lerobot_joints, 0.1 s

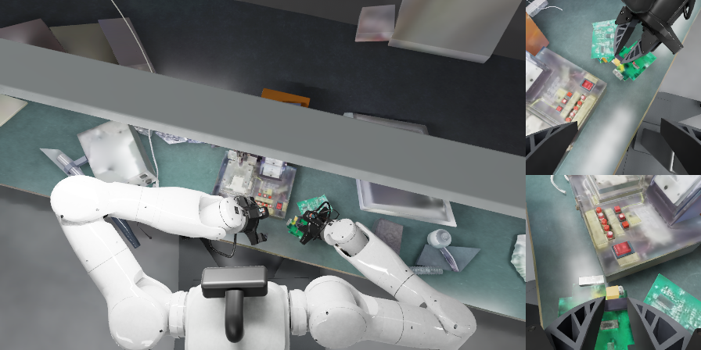R joints 38 16 -79 -128 41 27 14, 276 -199 128, 38 49 -79, 79 -62 0, 22. L joints -19 -58 25 -133 -118 38 27, 253 -53 262, 12 -42 -90, -96 -27 0, 89. Camera 52 -47 1344, 31 -1 -95, -2 -100 1
{"right_j1.pos": 37.8, "right_j2.pos": 15.7, "right_j3.pos": -79.3, "right_j4.pos": -128.4, "right_j5.pos": 40.6, "right_j6.pos": 26.9, "right_j7.pos": 13.9, "right_grip.pos": 24, "left_j1.pos": -18.9, "left_j2.pos": -57.6, "left_j3.pos": 24.7, "left_j4.pos": -133.3, "left_j5.pos": -117.7, "left_j6.pos": 37.7, "left_j7.pos": 27.3, "left_grip.pos": 99}

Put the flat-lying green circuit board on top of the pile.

{"right_j1.pos": 47.2, "right_j2.pos": 18.5, "right_j3.pos": -82.0, "right_j4.pos": -120.7, "right_j5.pos": 36.7, "right_j6.pos": 26.9, "right_j7.pos": 22.9, "right_grip.pos": 6, "left_j1.pos": -18.9, "left_j2.pos": -57.6, "left_j3.pos": 24.7, "left_j4.pos": -133.3, "left_j5.pos": -117.7, "left_j6.pos": 37.7, "left_j7.pos": 27.3, "left_grip.pos": 100}
